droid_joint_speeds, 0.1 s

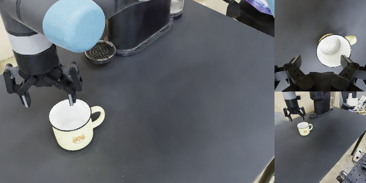R joints -173 -57 88 -121 -90 48, 643 213 130, -2 0 -100, -66 -75 1, 85. Camera 175 400 642, 51 -48 -72, -69 -73 0

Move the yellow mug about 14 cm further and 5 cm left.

[0.00, 0.00, -0.01, 0.01, 0.00, 0.00, 0.00]
